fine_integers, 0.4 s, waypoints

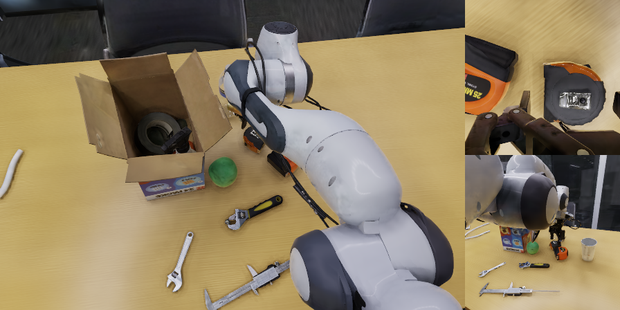R 748 124 44, -17 10 -98, 57 82 -1, 88. Camera 259 229 866, 46 -3 -89, -7 -100 0
74758,12438,4422,-8769,-28095,-685,8823

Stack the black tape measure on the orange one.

75117,13089,1420,-8874,-28403,-771,8838
